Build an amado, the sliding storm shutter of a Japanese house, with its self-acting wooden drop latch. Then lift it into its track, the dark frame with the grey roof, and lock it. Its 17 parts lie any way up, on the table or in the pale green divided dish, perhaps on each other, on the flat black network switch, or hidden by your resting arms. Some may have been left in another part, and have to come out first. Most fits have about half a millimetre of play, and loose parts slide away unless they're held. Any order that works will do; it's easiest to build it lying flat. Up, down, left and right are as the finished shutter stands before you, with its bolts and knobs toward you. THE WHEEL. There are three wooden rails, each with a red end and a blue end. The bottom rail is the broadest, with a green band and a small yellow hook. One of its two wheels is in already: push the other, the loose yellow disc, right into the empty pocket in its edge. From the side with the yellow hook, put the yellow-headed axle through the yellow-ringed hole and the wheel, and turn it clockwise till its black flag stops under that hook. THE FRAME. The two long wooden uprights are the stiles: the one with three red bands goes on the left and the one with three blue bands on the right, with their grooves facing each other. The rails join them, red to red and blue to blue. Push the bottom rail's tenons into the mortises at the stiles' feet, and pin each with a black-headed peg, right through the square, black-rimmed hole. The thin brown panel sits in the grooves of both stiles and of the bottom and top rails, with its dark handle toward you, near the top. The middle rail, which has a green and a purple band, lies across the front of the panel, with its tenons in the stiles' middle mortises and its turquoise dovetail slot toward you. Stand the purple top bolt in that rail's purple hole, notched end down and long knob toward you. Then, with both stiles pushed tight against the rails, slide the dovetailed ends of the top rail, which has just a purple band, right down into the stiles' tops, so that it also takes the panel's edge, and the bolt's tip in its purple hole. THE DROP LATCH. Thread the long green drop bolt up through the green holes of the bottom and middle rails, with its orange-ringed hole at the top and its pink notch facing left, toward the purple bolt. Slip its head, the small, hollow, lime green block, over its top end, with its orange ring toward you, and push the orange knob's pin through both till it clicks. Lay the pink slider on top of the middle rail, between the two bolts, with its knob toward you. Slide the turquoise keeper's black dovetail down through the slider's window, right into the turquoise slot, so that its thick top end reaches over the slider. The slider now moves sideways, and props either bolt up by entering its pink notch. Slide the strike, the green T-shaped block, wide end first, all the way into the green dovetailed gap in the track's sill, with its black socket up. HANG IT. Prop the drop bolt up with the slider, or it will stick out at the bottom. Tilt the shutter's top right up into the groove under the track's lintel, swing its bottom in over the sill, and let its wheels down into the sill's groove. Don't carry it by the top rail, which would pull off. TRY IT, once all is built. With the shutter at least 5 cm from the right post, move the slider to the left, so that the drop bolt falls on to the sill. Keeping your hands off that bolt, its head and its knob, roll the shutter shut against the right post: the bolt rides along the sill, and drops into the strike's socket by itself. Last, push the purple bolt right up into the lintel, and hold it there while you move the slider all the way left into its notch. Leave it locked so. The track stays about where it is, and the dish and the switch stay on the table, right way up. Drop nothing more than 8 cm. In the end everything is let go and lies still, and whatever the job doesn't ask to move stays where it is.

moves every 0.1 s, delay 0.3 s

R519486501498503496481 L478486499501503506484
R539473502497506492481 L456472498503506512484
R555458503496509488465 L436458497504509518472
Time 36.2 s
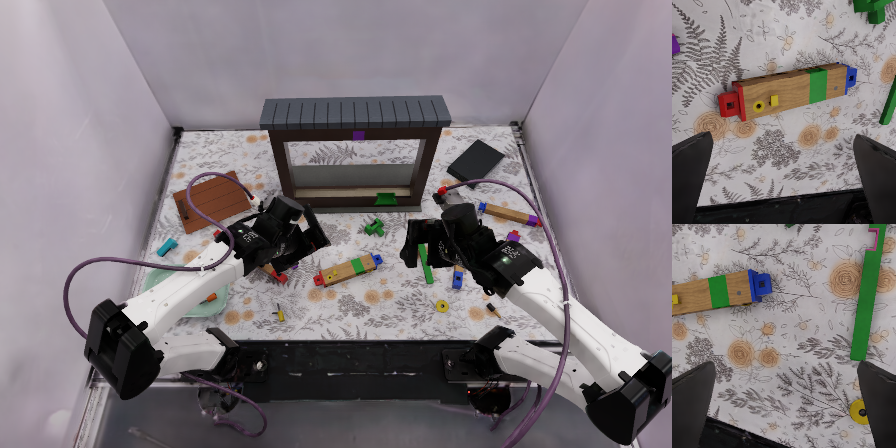C559 R541698350466569563594527521093 L479705354527580553583453530093

R560449502496508486478 L429445497507512520483
R560454497494506484465 L428446493506515522473
R561461493491505483479 L426454489503517524483
R562463491490504483465 L426458487501518526472
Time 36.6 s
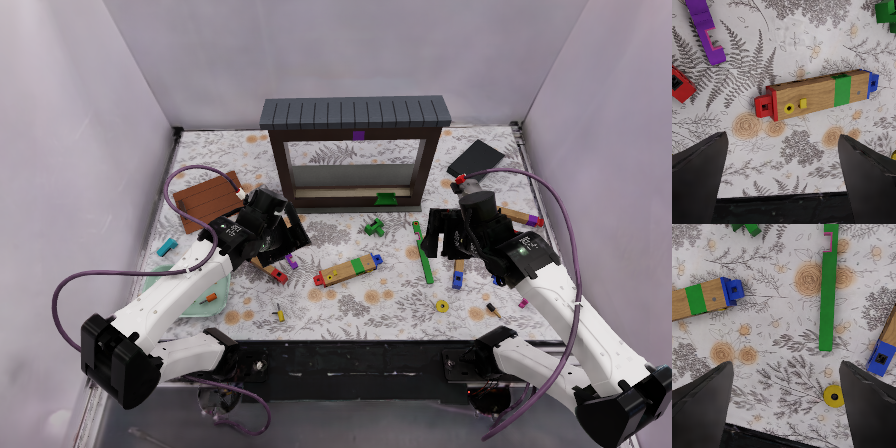C559 R552690353476572565597522511062 L467699355520581555587460528068

R561462490490504483478 L428458486501519526483
R541474490492500488485 L430456486502520525473
R520487489493497492500 L432457488501520525483
R504499489494495496500 L455471490500517518488
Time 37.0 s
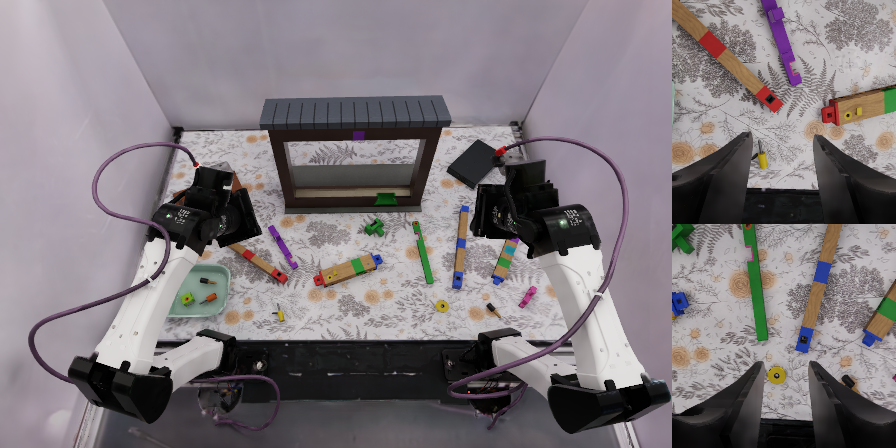C559 R571675355495577564600508498023 L444683355508581559595477520036

R498499493497495499500 L479484493499515512500
R498496498500497500500 L498495494498513506500
R498494500 L503498497499509502500
R498494500 L502496500500505501500
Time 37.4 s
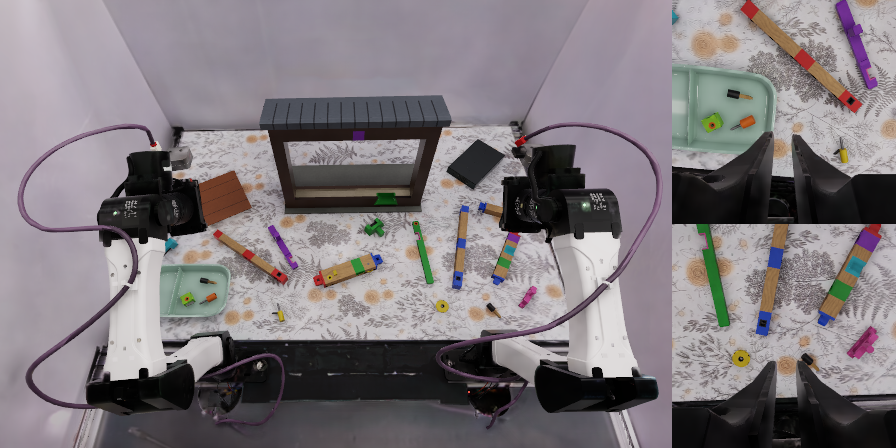C559 R580671352503581558600500496014 L423671353496579561599496511014

R499495501 L502494501502504500500
R499498501 L502494501502502500500
L501494501
L501496501
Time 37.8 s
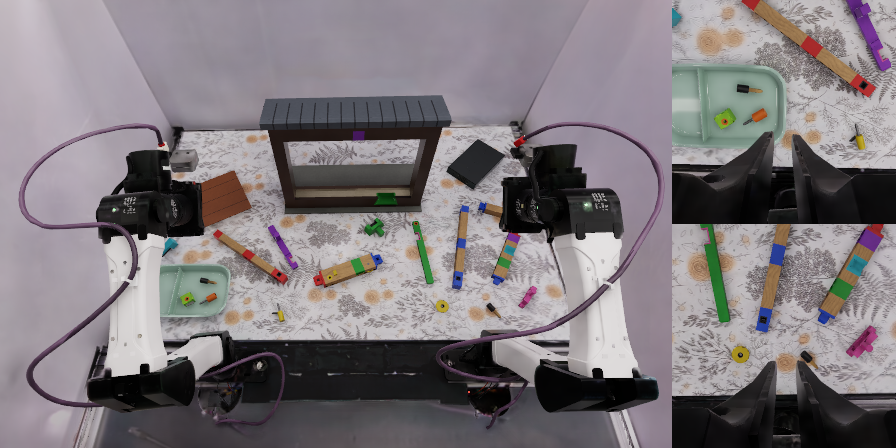C559 R580670352501581559600500498014 L423672351499581558600500502014

L500498501
hold
hold
hold
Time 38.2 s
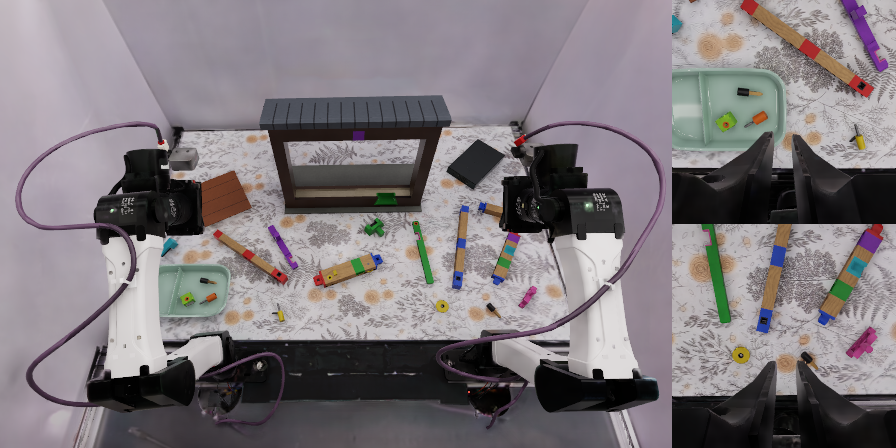C559 R579670352501581559600500498014 L423671352500580559600500501014

R492503513504500500500 L508503513504500500500
R484506525508500500500 L516506525508500500500
R479508536511501500500 L522508535512499500500
R480510543514504500500 L522510543514497500500
R482507547516506500500 L519507547517494500500
R484505547517507500500 L516503547518494500500
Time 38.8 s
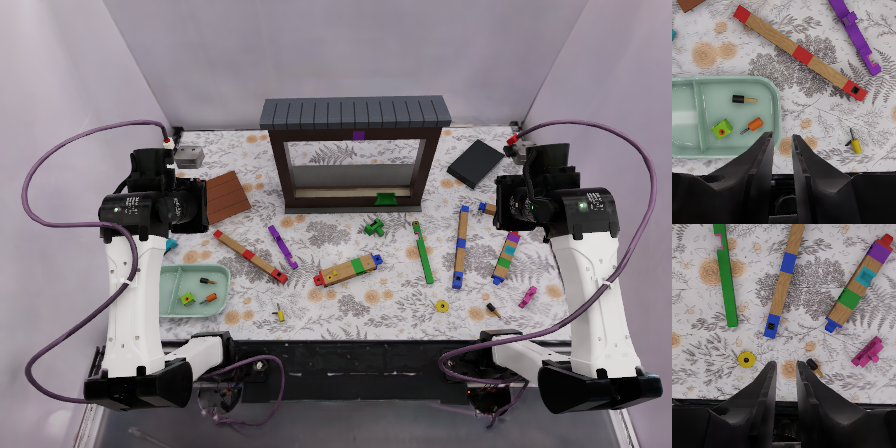C559 R574671355497579561600501504014 L429672355503579562600499496014

R491501538515507500500 L510501539515493500500
R494500534514507500500 L508501535513493500500
R496499530512507500500 L507501531512494500500
R495500527511506500500 L507503528511495500500
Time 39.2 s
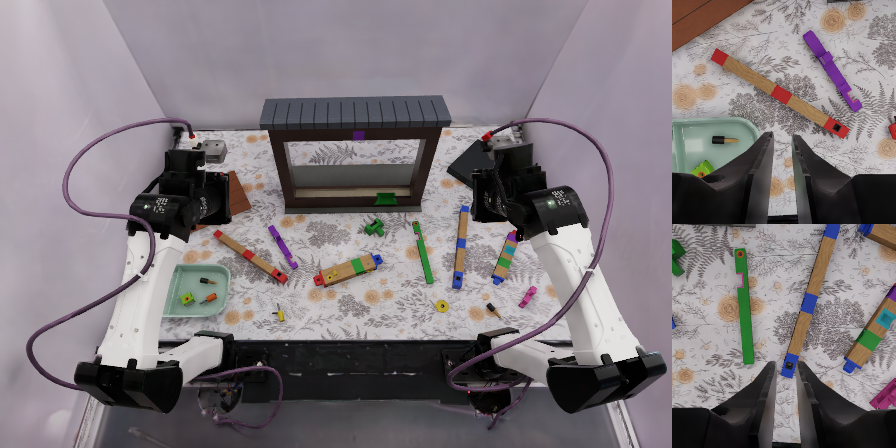C559 R567675364497573568600500505014 L435675364504572569600499495014

R495502524509505500500 L506504525509495500500
R497502521508505500500 L504503522509495500500
R499501518507505500500 L504502520508496500500
R499501516507505500500 L503503517507496500500
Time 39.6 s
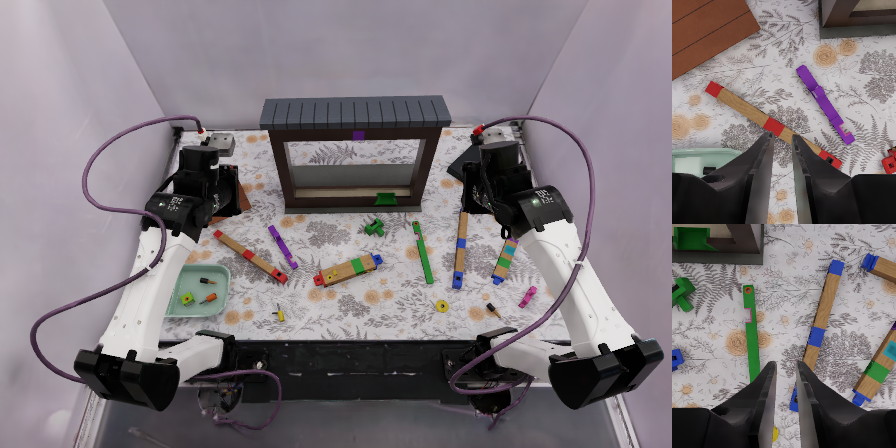C559 R564675371497567575600500503014 L438675371503566575600500497014

R500503515506505500500 L502503516506496500500
R500504514506505499500 L503504515506496500500
R500503513505505499500 L502505514505496500500
R502502511504505499500 L501505511504497500500
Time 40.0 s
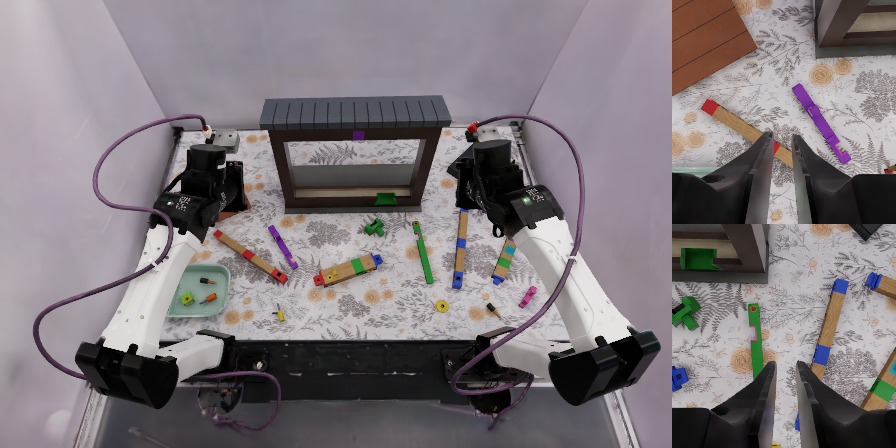C559 R562675375497563578600500503014 L440675375502562578600500497014

R504502508503505500500 L499504509503497500500
R505502506503505500500 L498504507503497500500
R505501505503505500500 L498504506502497500500
R506502504502504500500 L498505505502497500500
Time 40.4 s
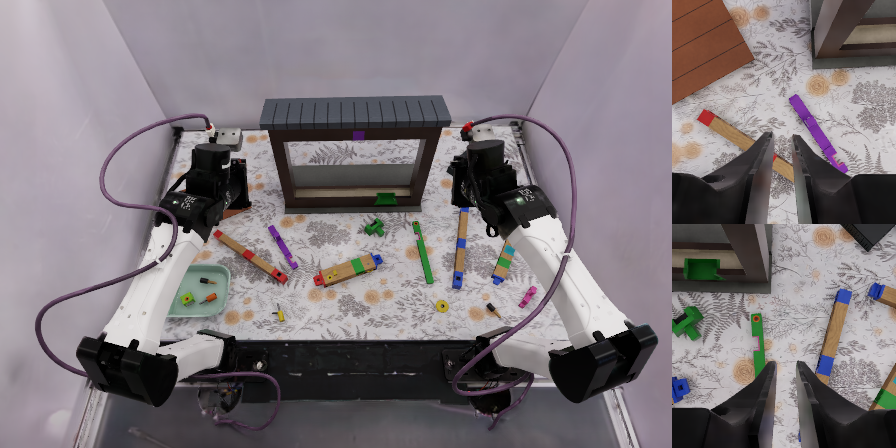C559 R560676378498561579600500503014 L442675377502560580600499497014

R506502504502504500500 L498505505502497500500
R505502503502504500500 L498504504502497500500
R504500502501503500500 L498501503
R503499501 L499498502
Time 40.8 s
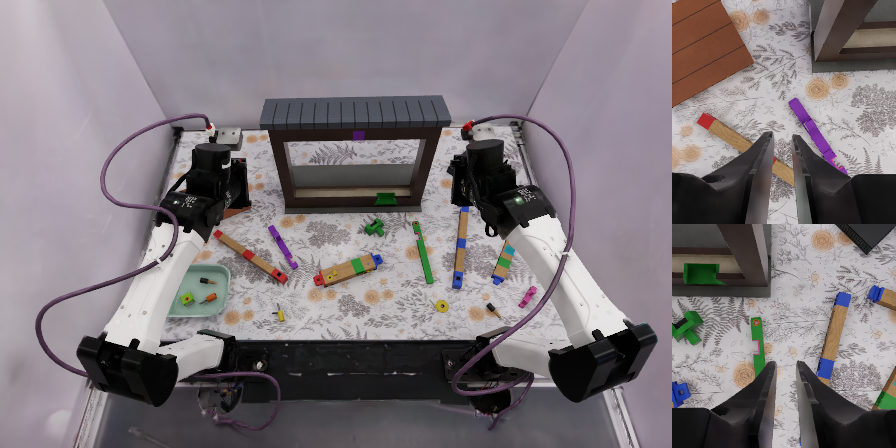C559 R561676378499560580600500502014 L441676378502559581600499498014

R502498501 L500498501
R500498500
hold
hold
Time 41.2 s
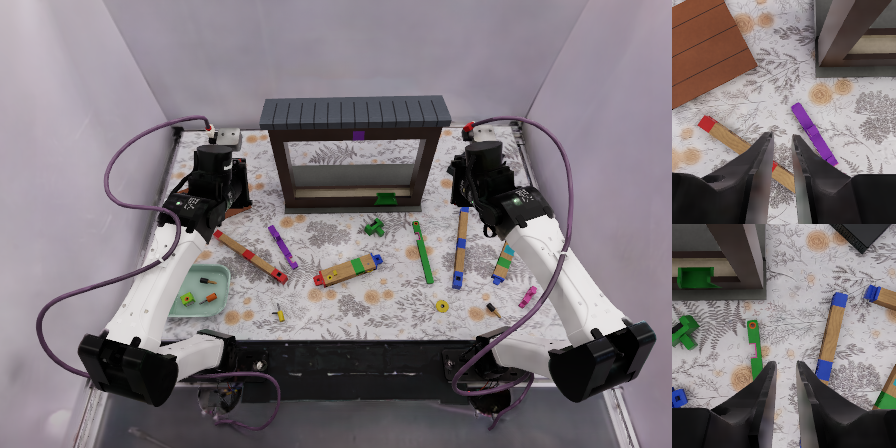C559 R561677379501560580600500499014 L441676379500558582600499500014

hold
R491511501499495499500
R481523502498490499500
R480525502497489499500
R474532502496486498500
R470532504496483498500
R466537504496481498507
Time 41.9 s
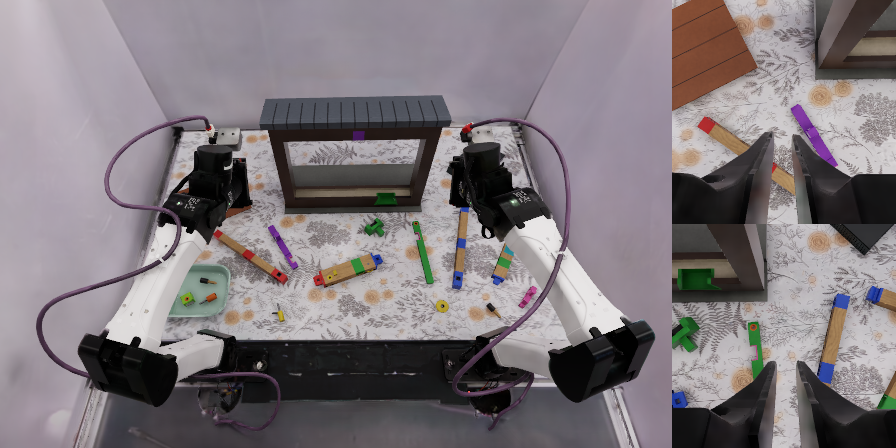C559 R560679379500560580600500500014 L441676379500558582600499501014

R465539504496480498507
R466536504497481499512
R466533504498481500507
R466531504498481500512
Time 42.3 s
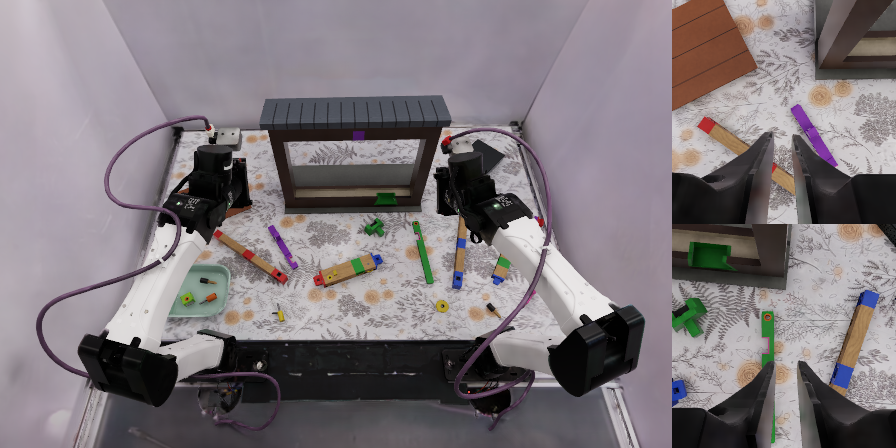C559 R554689380492563577599498512018 L441676379500557582600499501014

R466532504498481500508
R467532503497481500510
R467533502497481500505
R467533501498481500505
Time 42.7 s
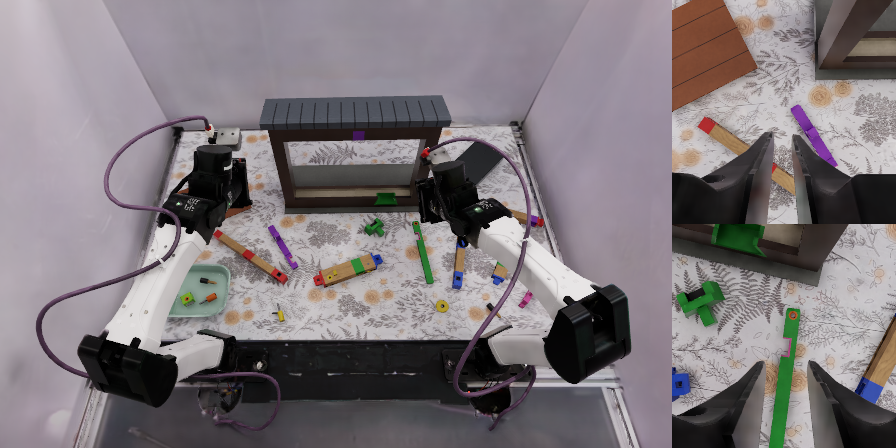C559 R546699381483566573597498525031 L441676379500557582600499501014

R467533501498481500500
R467533500498480500500
R468530501498481501500
R473525500499484501500
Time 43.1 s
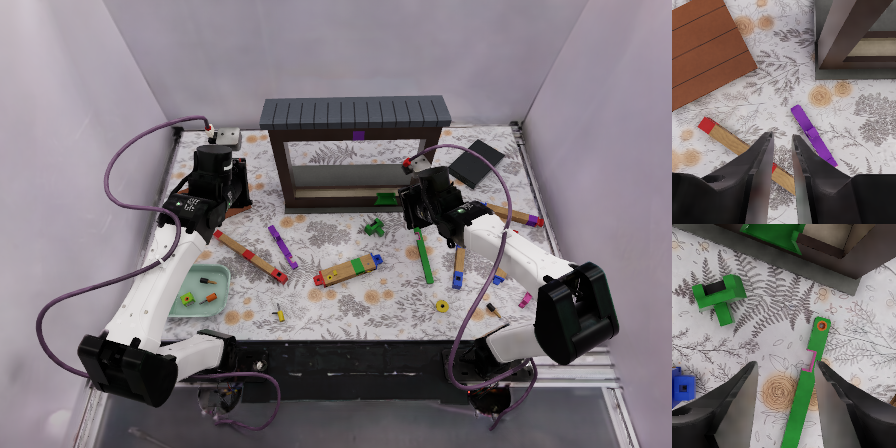C559 R538710382473569567592498539039 L441676379500557582600499501014

R475521498499485501500
R478518497500486501500
R480516497499487501500
R483516496499489501500
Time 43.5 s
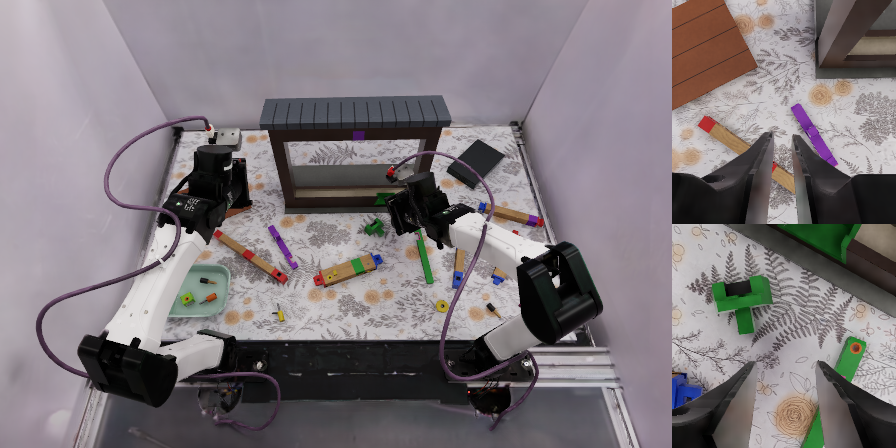C559 R532718383467571563588498548039 L441676379500558582600499501014

R485515495498490501500
R486513495498490501500
R486513494498490501500
R486514494498490501500
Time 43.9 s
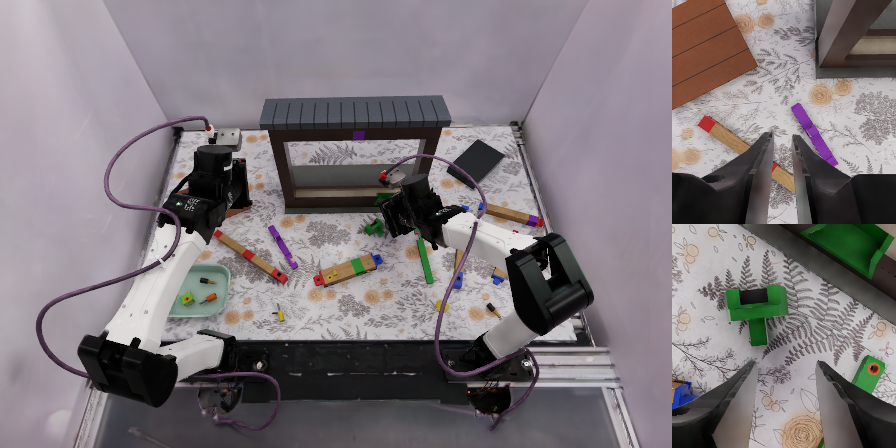C559 R529721384463570561584498554039 L441676379500558582600499501014

R487512494498491501500
R489510494498492500500
R491508493498493500500
R492506493499494500500
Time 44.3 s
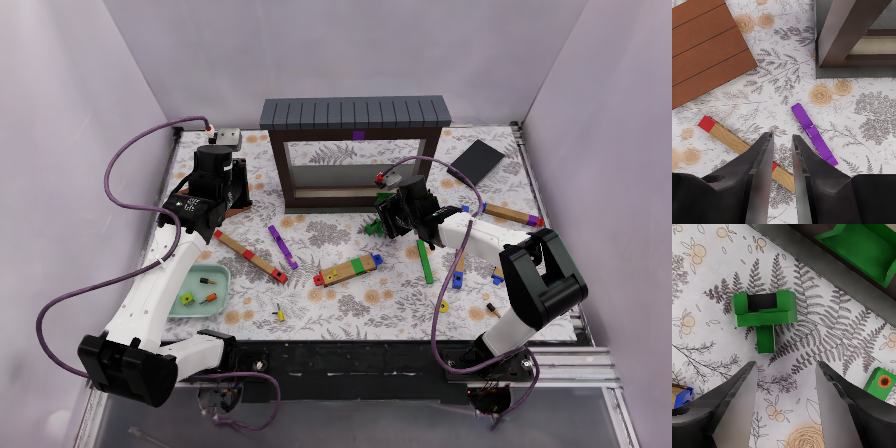C559 R527723384460570559582499557039 L441676379500558582600499501014

R492505494499494501500
R493505494499494501500
R495506494498495500500
R497506495498496500500
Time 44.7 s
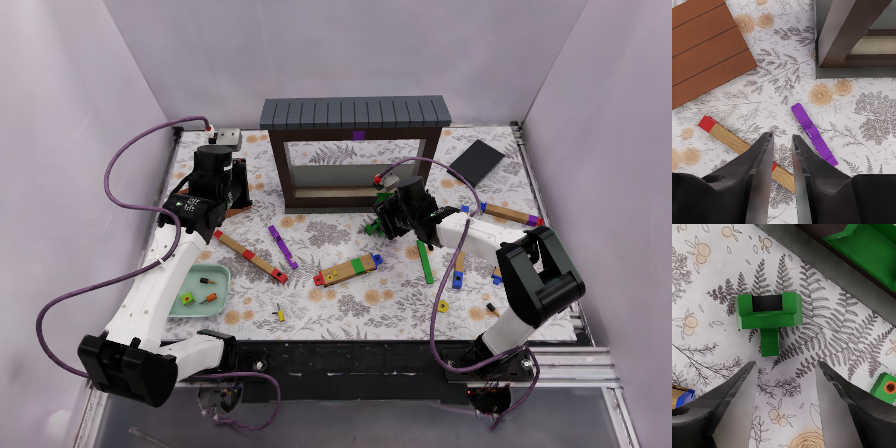C559 R526724384459570558581499558039 L441676379500558582600499501014

R498504496
R500502497
hold
hold
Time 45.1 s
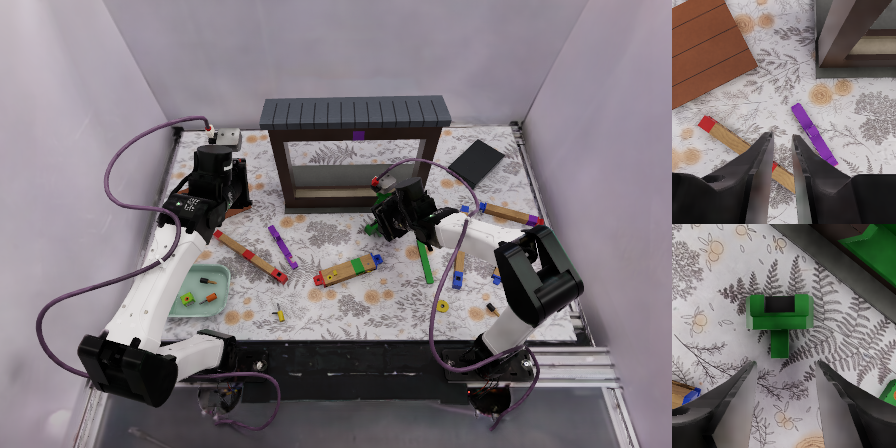C559 R524725383456571556578500562039 L441676379500558582600499501014

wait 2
R499507503
R497514504
R495518506
R495516505
R495511506
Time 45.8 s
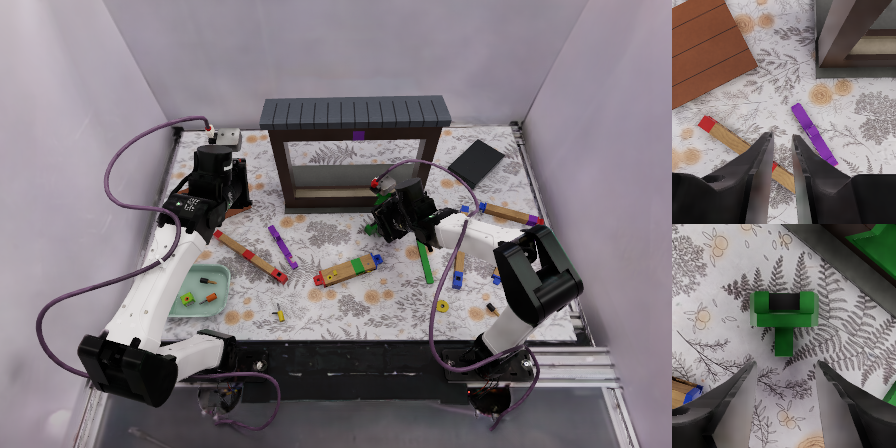C559 R524727383455571555578501563039 L441676379500558582600499501014

R495506507
R496506507
R496508506
R497509506
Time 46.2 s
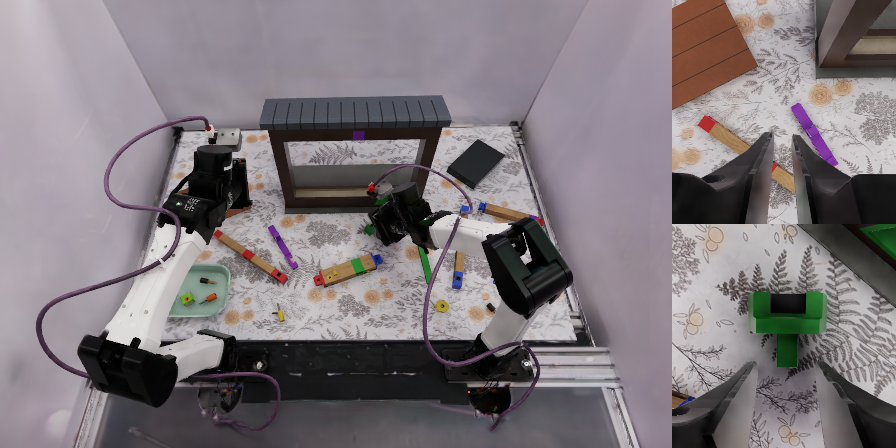C559 R523732383456572553577501563039 L441676379500558582600499501014

R497508506
R498507506
R498504505
R499501504
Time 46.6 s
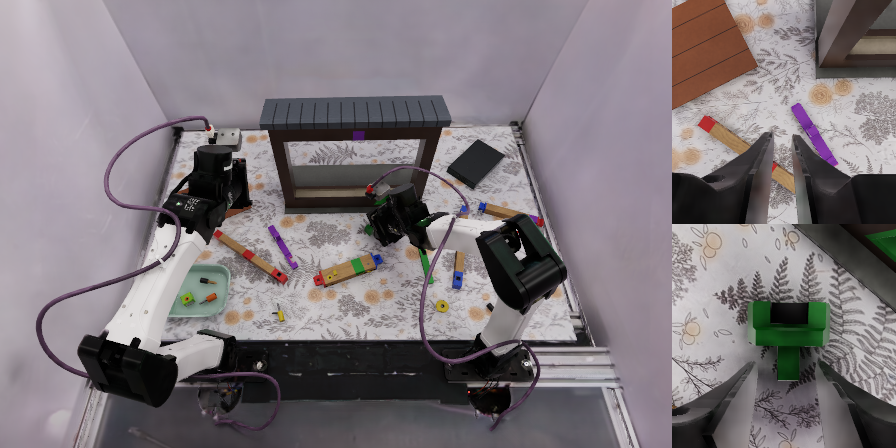C559 R522735384455572553577501564039 L441676379500558582600499501014

R499500503
R500500503
R500500503
R500500502
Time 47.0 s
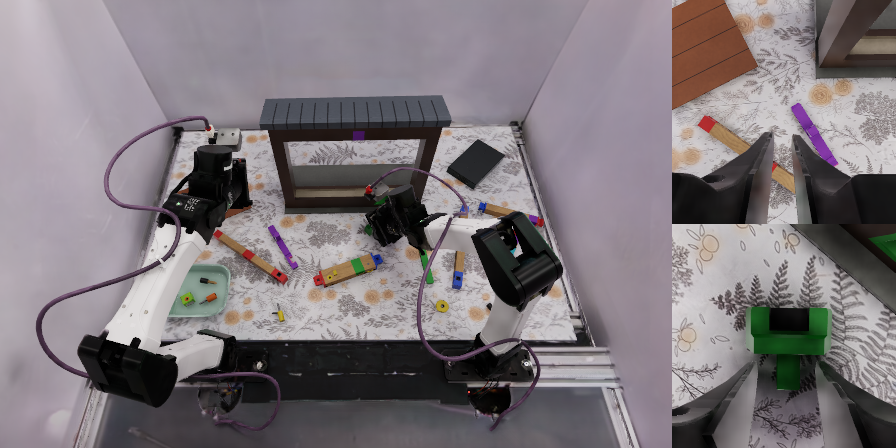C559 R521736385455572554577501564039 L441676379500558582600499501014

hold
hold
hold
R501501501
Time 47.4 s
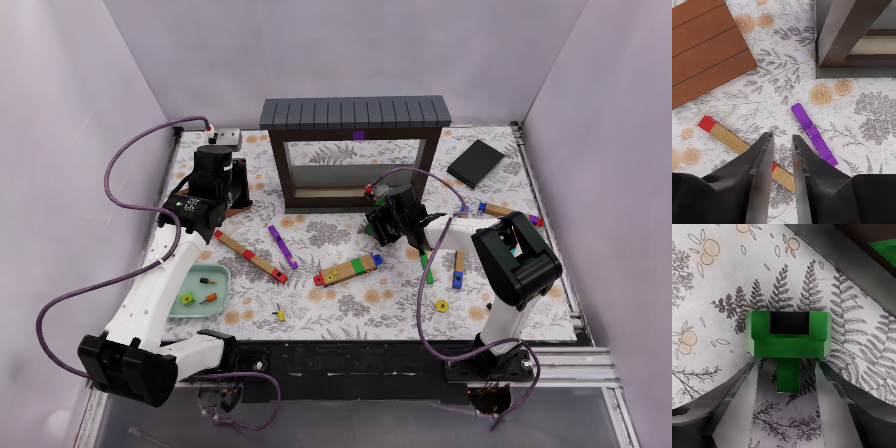C559 R521735385455571554577501564039 L441676379500558582600499501014

R501501501500501499461
R501500501500501499461
R501500501500500499472
R500499500500500500487
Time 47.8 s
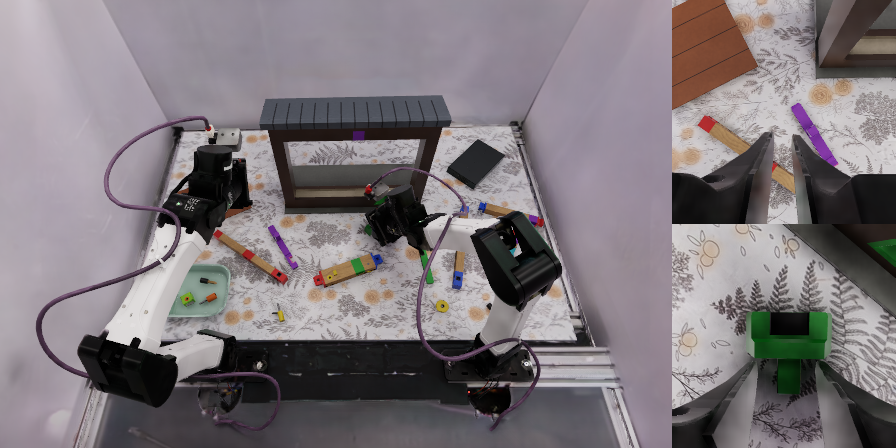C559 R521736385455571554578501563034 L441676379500558582600499501014

R500499500500500500487
R500499500500500500487
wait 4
R500486500
R501473500
R503465504499507500490
R505457508499514500490
R507455515500523501490
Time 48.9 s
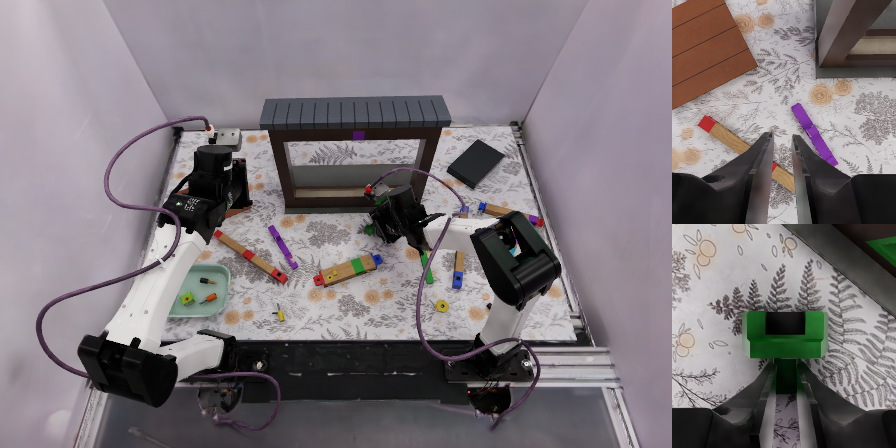C559 R521736385456572554578500563014 L441676379500558582600499501014

R510460518500530501490
R514471518500534501490
R517477518500537500490
R518485518502538501490
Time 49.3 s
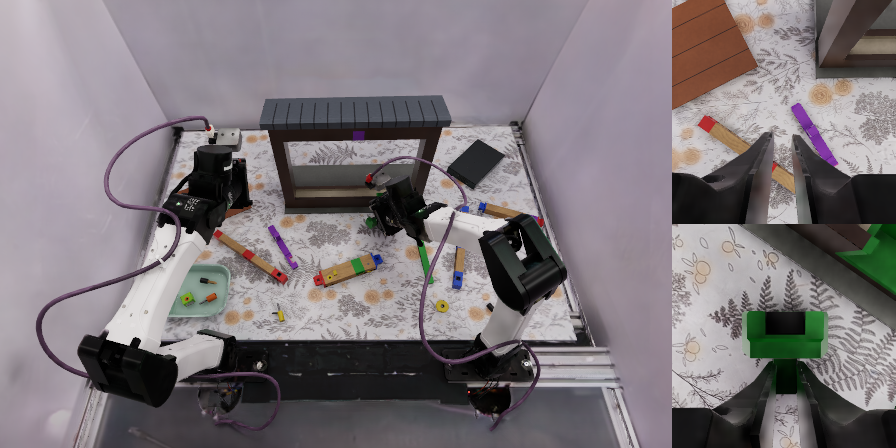C559 R522728388464573557585501553014 L441676379500558582600499501014

R518492519503538501490
R515507515502530500490
R513516511501523499490
R509519508502514499490
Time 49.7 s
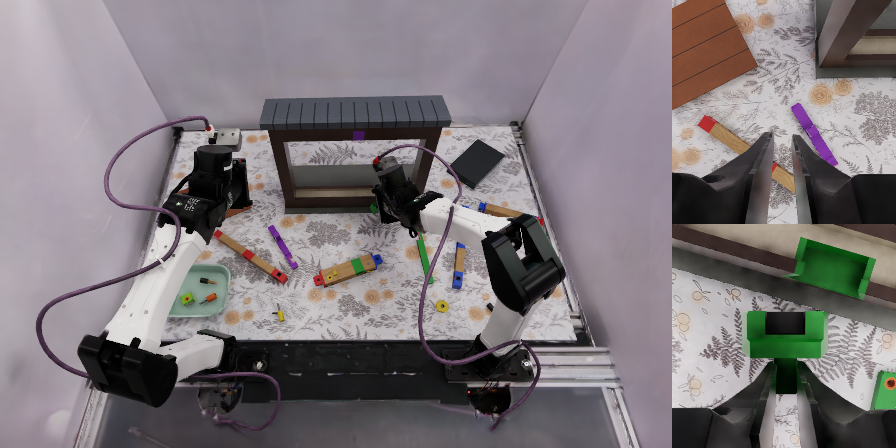C559 R525721393483572567597501524014 L441676379500558582600499501014

R505519507503509500490
R503511506504505501490
R503507504503503500490
R502502504503502500490
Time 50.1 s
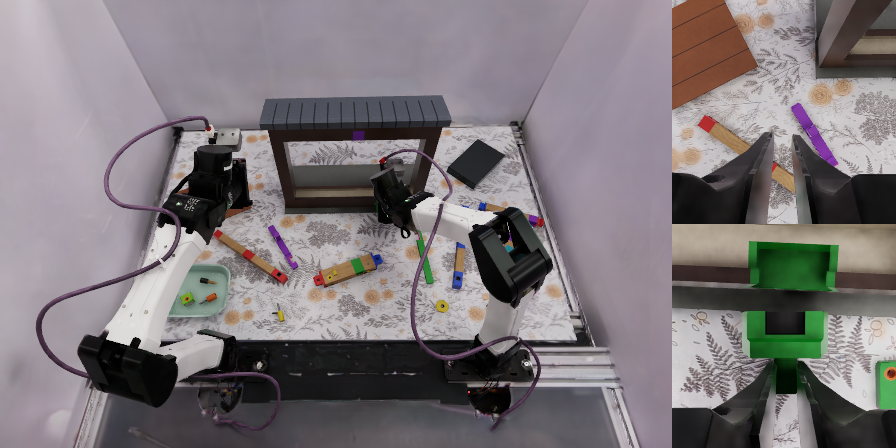C559 R528727395497573568600500504014 L441676379500558582600499501014

R502499504503502500490
R502500504502502500490
R503501502
R503501502
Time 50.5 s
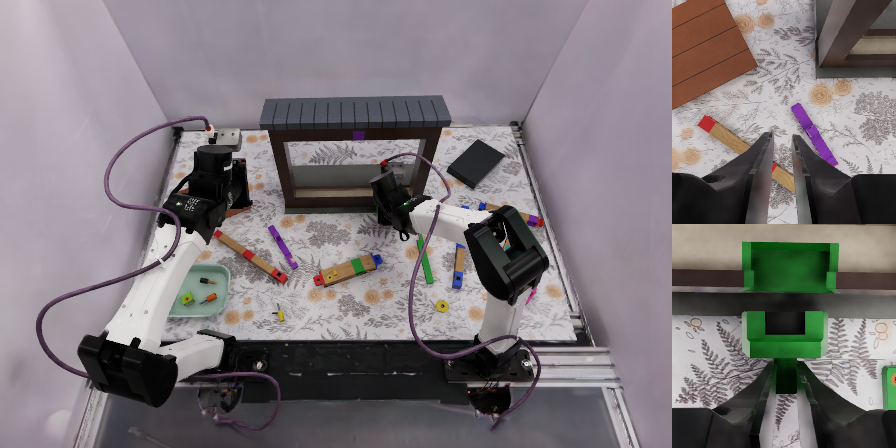C559 R528729395498572569600501502014 L441676379500558582600499501014

R503501501
R502501500
R502501500
hold
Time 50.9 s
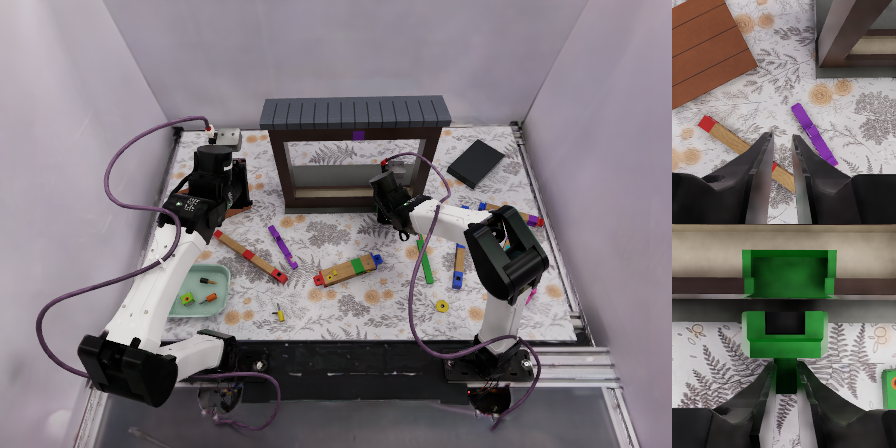C559 R528729396498571570600501501014 L441676379500558582600499501014

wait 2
R500501502
R500502503
R500503505
R499501507
R498498506
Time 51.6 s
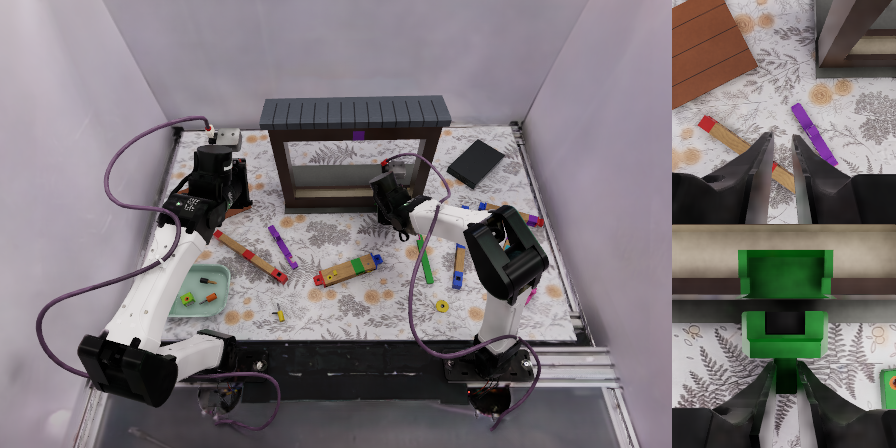C559 R528730396499571570600501501014 L441676379500558582600499501014

R498495506
R498493506
R498492507
R498493506
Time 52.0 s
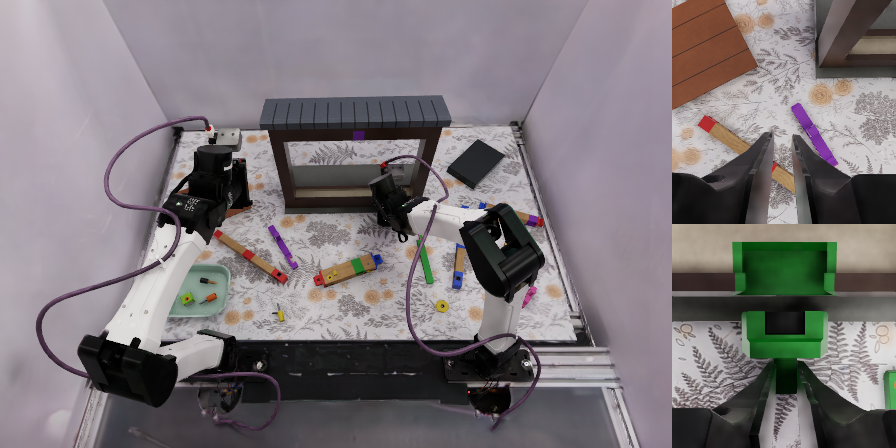C559 R528732396500572569600500500014 L441676379500558582600499501014

R498493506
R497493505
R496494504
R497496502
R498498501
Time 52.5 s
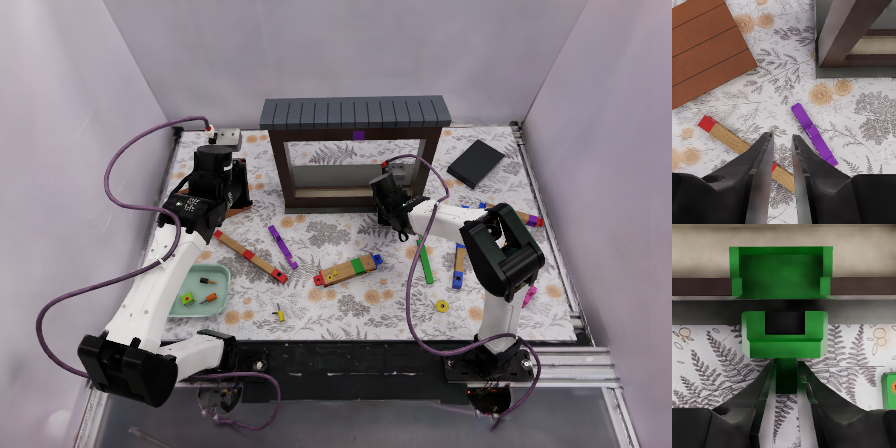C559 R529731396500572569600500500014 L441676379500558582600499501014

hold
hold
hold
R501500500499501500490
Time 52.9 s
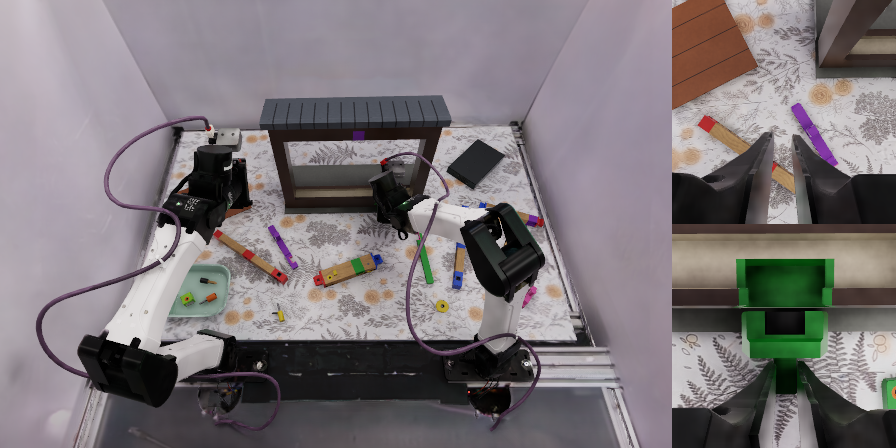C559 R528730397499571570600500500014 L441676379500558582600499501014

R502499501
R503500501
R503502499
R503503499
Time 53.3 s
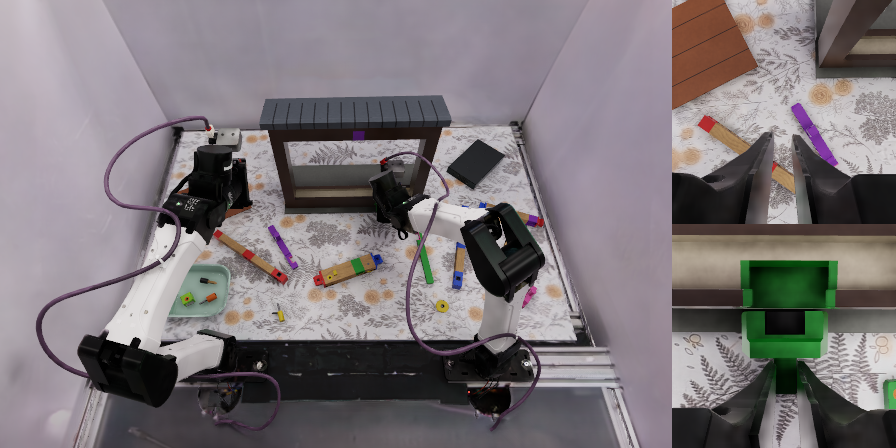C559 R528729398499571571600501501014 L441676379500558582600499501014

R503502499
R503502499
R503502499
R503502499
R502502499
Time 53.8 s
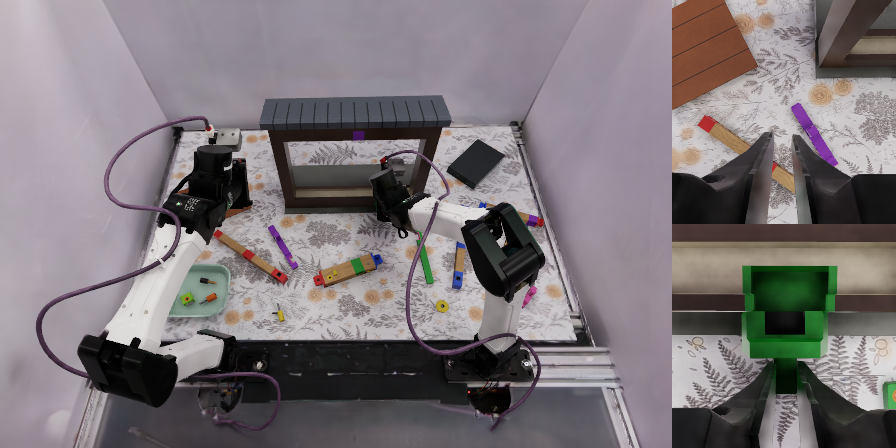C559 R528729398499571570600501501014 L441676379500558582600499501014

R501502499
R500502499
hold
hold
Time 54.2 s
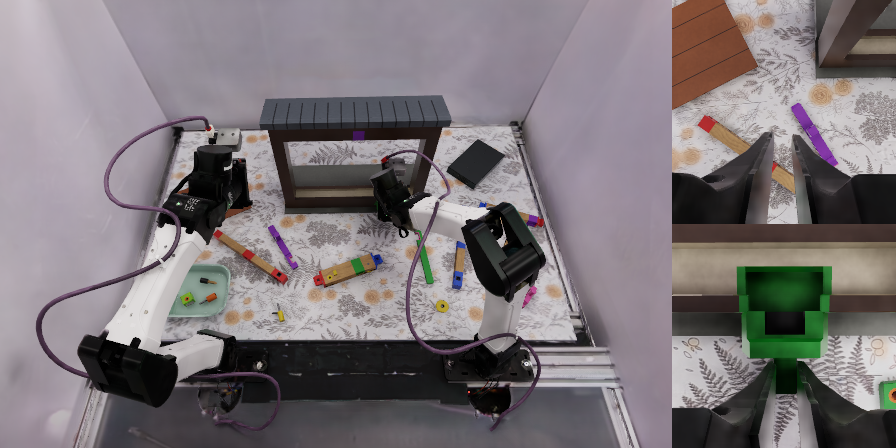C559 R528729398499571570600501500014 L441676379500558582600499501014

hold
hold
hold
R500500501
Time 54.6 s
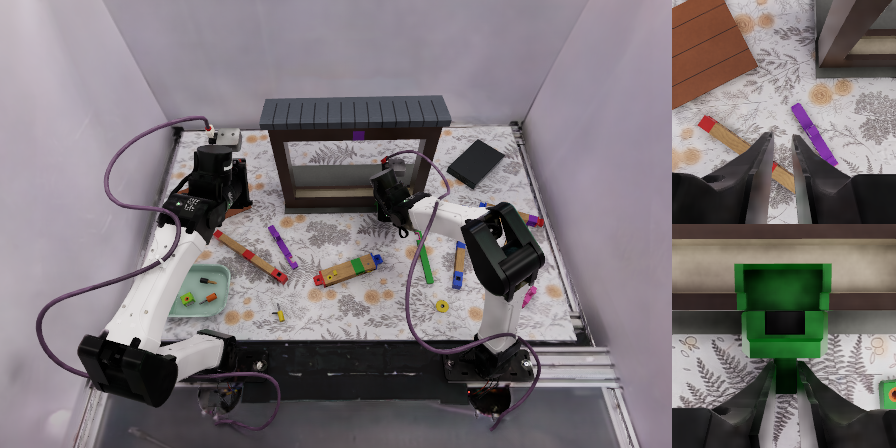C559 R529730398499572570600501500014 L441676379500558582600499501014

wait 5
R500500502
R500500503
R500500503
R501500502
hold
hold
hold
R501499502
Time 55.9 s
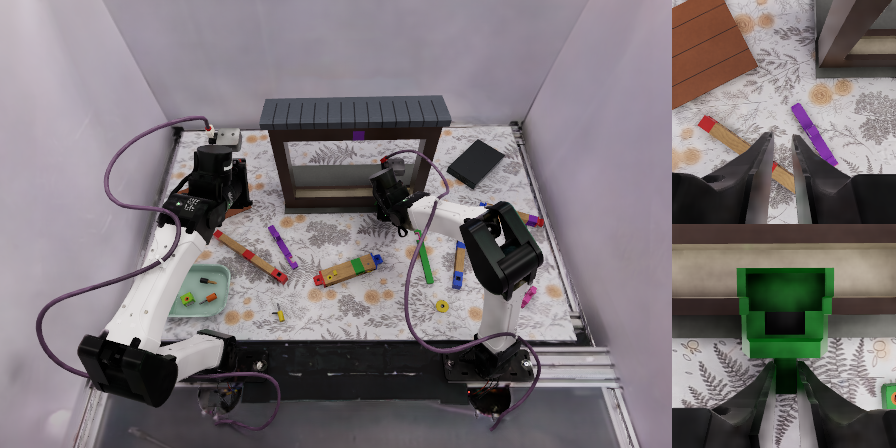C559 R528730399500572570600501500014 L441676379500558582600499501014

R501499504
R501499504
R501500503
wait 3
R500500503
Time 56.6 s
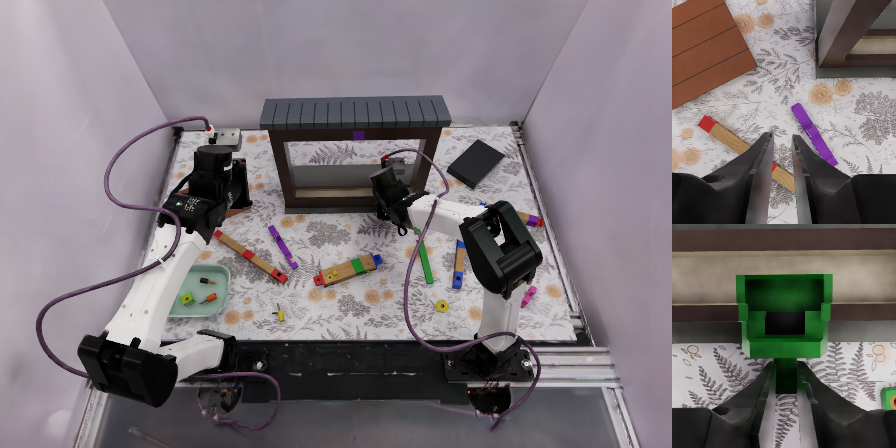C559 R528730399500572570600501500014 L441676379500558582600499501014

R500500506
R501500508
R501500508
R501500505
R501500503
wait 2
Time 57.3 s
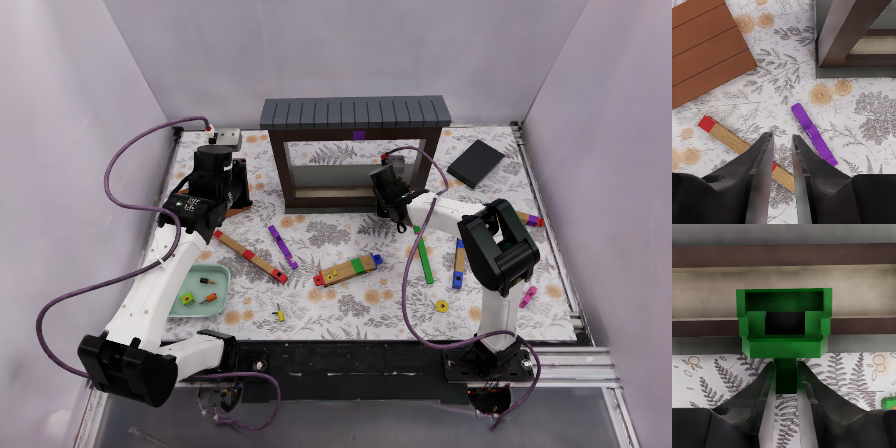C559 R528730402500571570600501499014 L441676379500558582600499501014

hold
R501500503
R501500505
R500500507
R501500507
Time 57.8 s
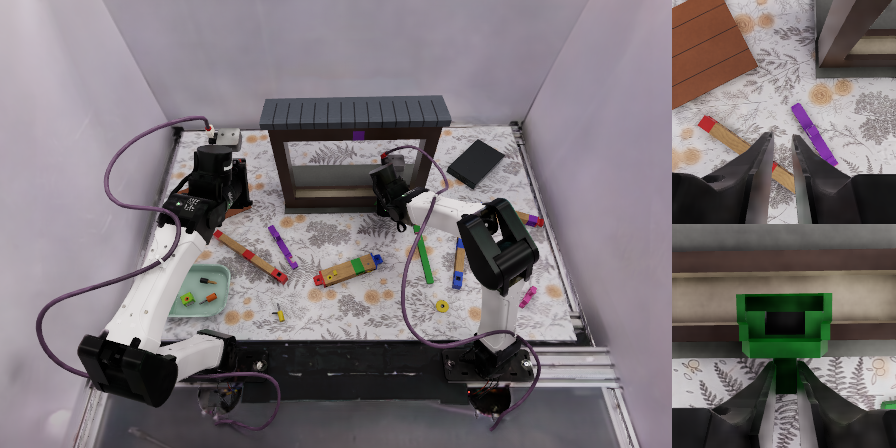C559 R528730402500571570600501499014 L441676379500558582600499501014

R500500505
R501500502
R501500501
hold
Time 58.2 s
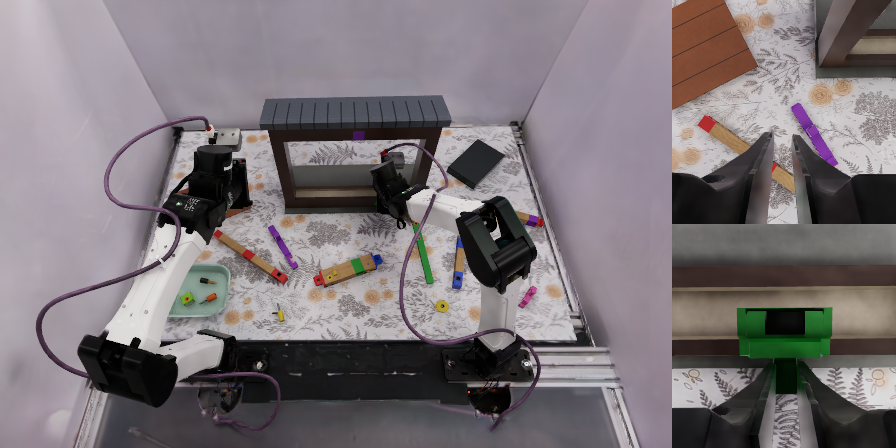C559 R528730404500572570600501500014 L441676379500558582600499501014

hold
R500497505502501500490
R500493509504501501490
R500489512506502502490
R499486516508503502490
R499486516508502502490
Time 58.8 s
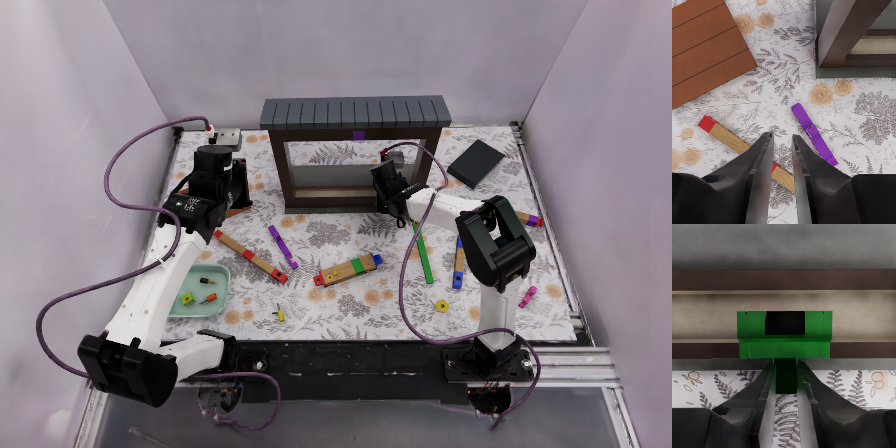C559 R528730404500572570600501500014 L441676379500558582600499501014

R499486516508502502490
R499486516508502502490
R499486516508502502490
R499486516508502502490
R499486516508502502490
R499486516508503502490
R499486516508502502490
R499490511506502502490
R499494506503501501490
R498498502501500501490
R498502498499499500490
R498502498499500500528
R498502498499500500528
R498501498499500500526
R498502497
R497502496
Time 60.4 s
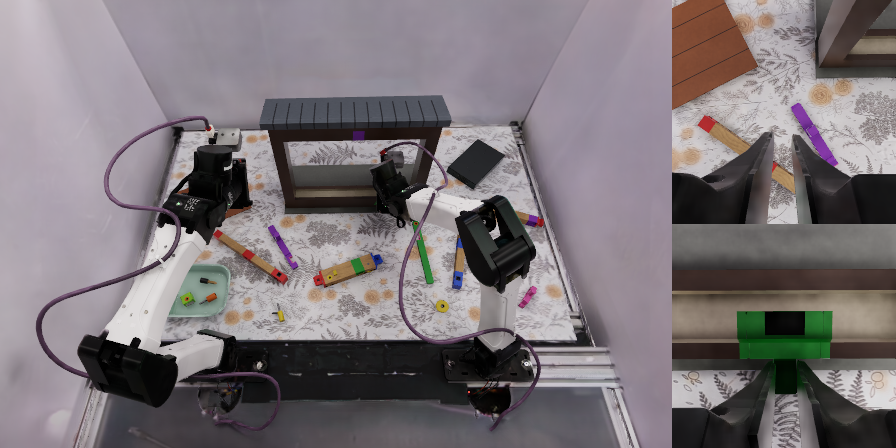C559 R528730405500572570600500500027 L441676379500558582600499501014

R498503496
R498502496
R498502497
R498502498
